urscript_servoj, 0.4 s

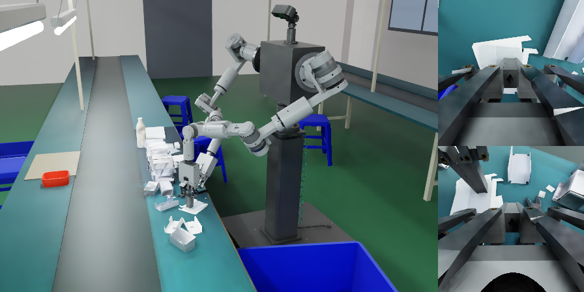R joints 138 -95 -144 -66 8 63 50, 461 32 25, 57 29 -77, 46 -89 0, 0. L joints 30 95 -23 -44 -55 76 -94, 487 117 19, 1 -1 -100, 52 -85 1, 0. Camera 924 1745 915, -31 -89 -34, -94 33 0
servoj([2.4000, -1.6583, -2.5143, -1.1515, 0.1466, 1.1054, 0.8660]) # right
rq_move(255) # right
servoj([0.5291, 1.6619, -0.3986, -0.7710, -0.9628, 1.3286, -1.6352]) # left
rq_move(255) # left

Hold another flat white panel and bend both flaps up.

servoj([2.4006, -1.6767, -2.5157, -1.1277, 0.1316, 1.1006, 0.8796]) # right
servoj([0.5295, 1.6636, -0.3963, -0.7641, -0.9670, 1.3330, -1.6254]) # left
